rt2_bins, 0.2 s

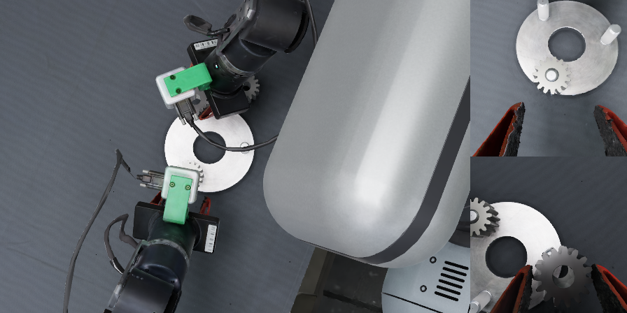R 327 -80 72, 34 31 -89, 69 -72 1, 42. L 287 63 75, 10 -58 -81, -98 -18 0, 51. Camera 189 119 960, 6 -16 -99, -93 -36 0

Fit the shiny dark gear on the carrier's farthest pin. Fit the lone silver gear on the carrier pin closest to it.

0 128 129 127 128 128 128 171 127 130 128 128 126 124 112
